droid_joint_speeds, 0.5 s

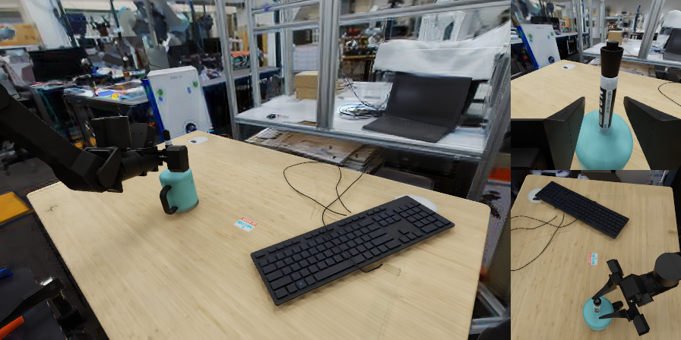R joints 24 128 67 46 0 0, 535 241 172, 88 40 -26, 41 -91 0, 47. Camera 212 -351 430, 66 59 -47, 63 -77 -9

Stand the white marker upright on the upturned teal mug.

[0.00, -0.49, -0.44, -0.04, 0.00, 0.00, 0.45]
